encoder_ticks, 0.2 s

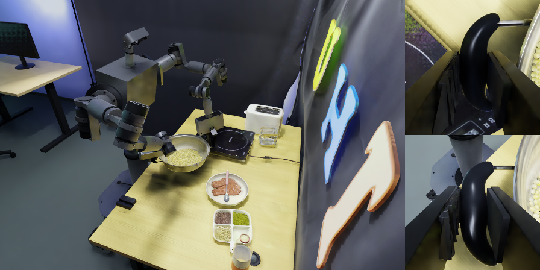R joints 13 41 -25 -115 126 39 -75, 142 -198 147, -45 38 -81, 71 70 -7, 22. L joints -21 83 4 -78 -92 80 -49, 383 38 146, 12 4 -99, -71 -69 -11, 22. Camera 705 -1009 939, -28 78 -56, 94 34 0
2197,2519,1760,745,3478,2494,1197,22,1813,2998,2088,1164,1006,2953,1489,22

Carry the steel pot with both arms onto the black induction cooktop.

2205,2541,1759,747,3474,2471,1238,0,1815,2984,2087,1168,1007,2950,1530,0
